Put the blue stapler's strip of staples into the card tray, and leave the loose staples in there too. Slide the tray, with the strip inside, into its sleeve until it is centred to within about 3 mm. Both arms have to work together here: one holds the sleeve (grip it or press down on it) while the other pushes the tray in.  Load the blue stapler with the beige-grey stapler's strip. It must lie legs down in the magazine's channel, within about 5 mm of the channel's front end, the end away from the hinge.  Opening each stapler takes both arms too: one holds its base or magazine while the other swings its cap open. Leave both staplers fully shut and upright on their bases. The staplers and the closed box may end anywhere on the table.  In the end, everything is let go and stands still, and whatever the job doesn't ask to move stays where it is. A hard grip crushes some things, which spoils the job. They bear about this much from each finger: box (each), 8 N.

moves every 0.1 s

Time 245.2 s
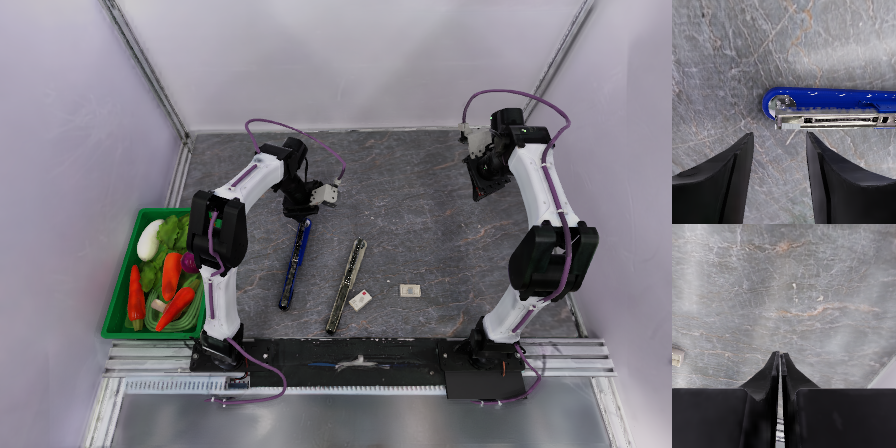C560 R583700380488594531593500537000 L473729384538593496487501401039

L502512498
L501515497
L500517495498500501500
L500518494497501501500
L500519495497500501500
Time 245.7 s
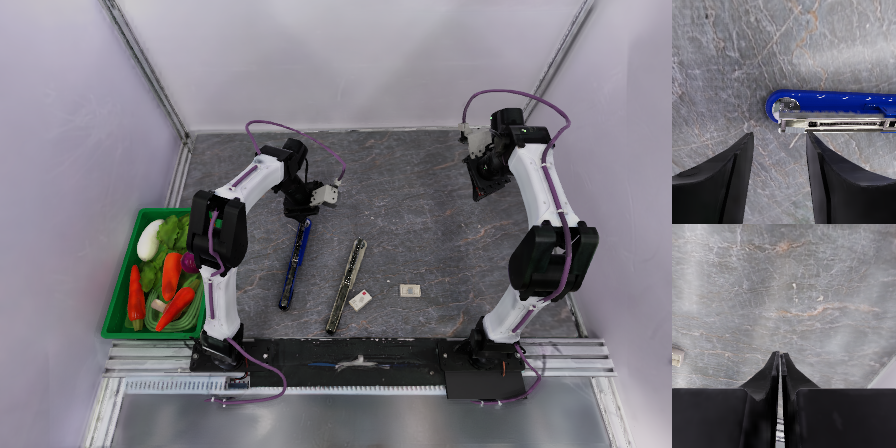C560 R583700380488594531593500537000 L474730385538592497487503401039

L500521494496500501500
L500521495496500501500
L500520495496501502500
L500520496496500502500
L500520496496500502500
L500520496496500502500
L500520496496500502500
L500520499496500502500
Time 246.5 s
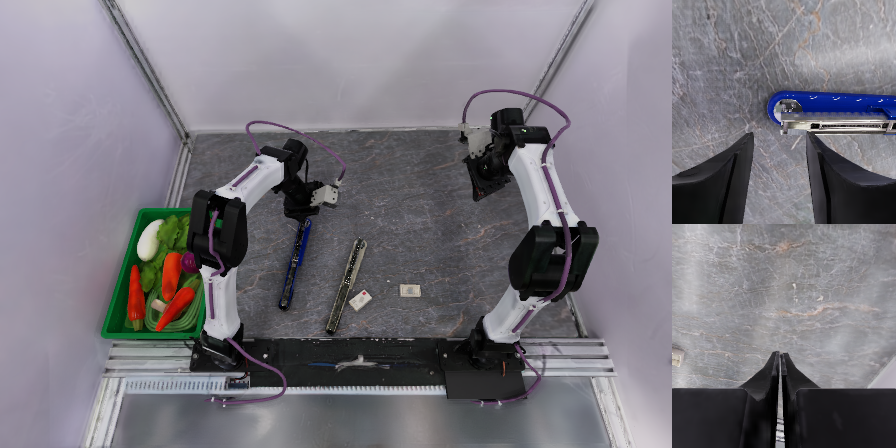C560 R583700380488594531593500537000 L474731385538592498487503401039

L500518502496500502500
L500514505496500501500
L501507508
L501506506
L500507502
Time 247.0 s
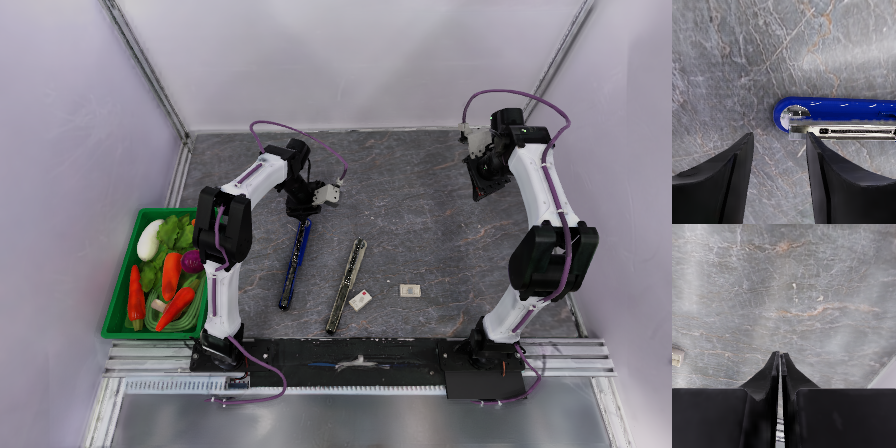C560 R583700380488594531593500537000 L474733387537593496487501401039

L499504501
L499501501
L499499502
L499498502
L499490502
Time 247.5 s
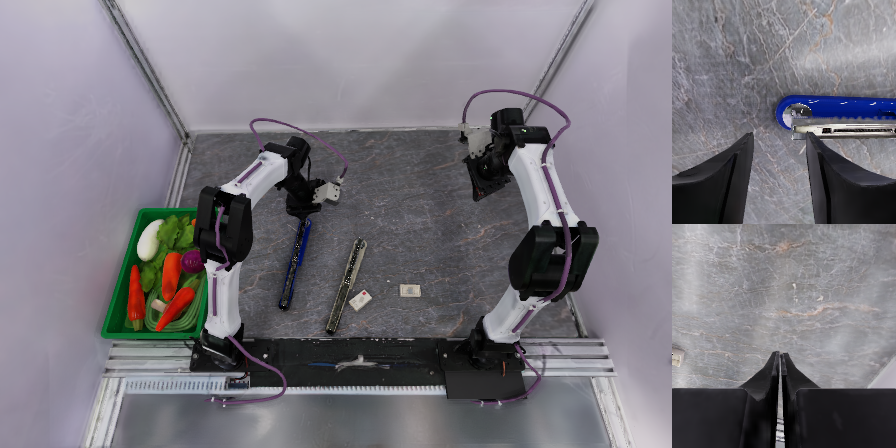C560 R583700380488594531593500537000 L475732388538593496487501401039

L499483502
L499486501
L498492497
L496501494496501501500
L496503494496501501500
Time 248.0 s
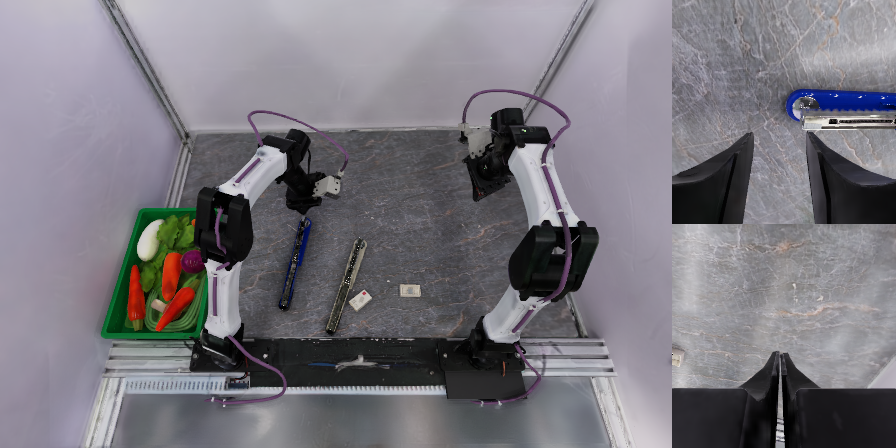C560 R583700380488594531593500537000 L475727389538592497486502401039

L497503496497500501500
L497503497
L498503498
L498502499
hold
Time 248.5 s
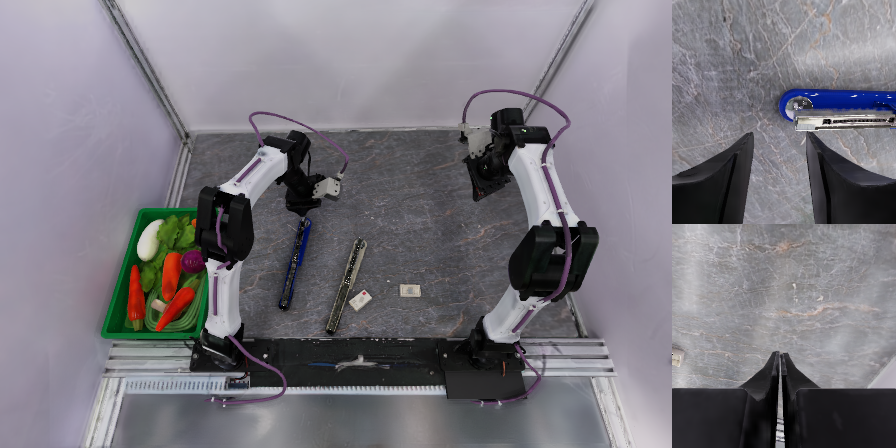C560 R583700380488594531593500537000 L475728388537593494486500401039

hold
hold
hold
hold
hold
L500499497499501494487
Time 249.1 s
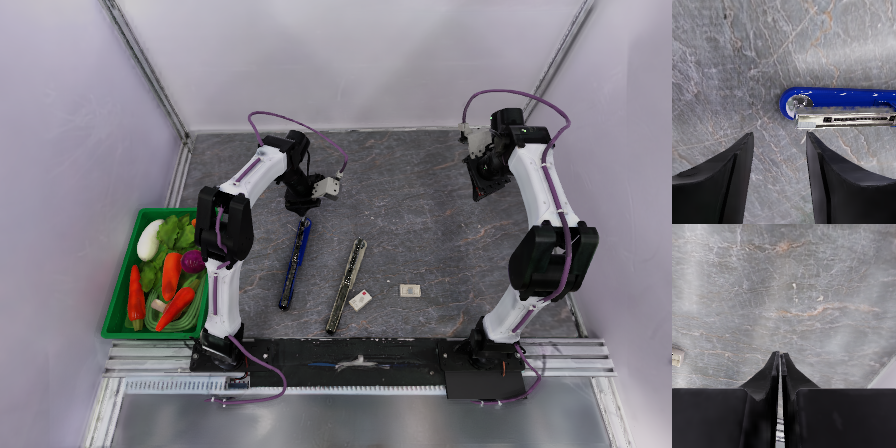C560 R583700380488594531593500537000 L474728388537593495486500401037

L500498494498501488487
L499497491497501482490
L500496487497501479500
L503490487499501477500
L508484490501502475500
